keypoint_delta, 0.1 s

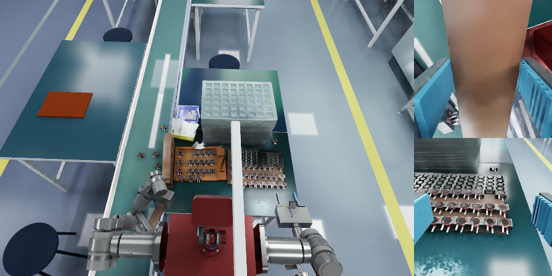R 412 1166 383, 1 34 94, 100 -1 -1, 74. L -224 1239 353, -5 99 -14, 93 0 -36, 47. Camera 1342, 1 85 53, 100 -1 0

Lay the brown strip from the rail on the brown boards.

R502500500500499501500499501 L499486502489501505513501497
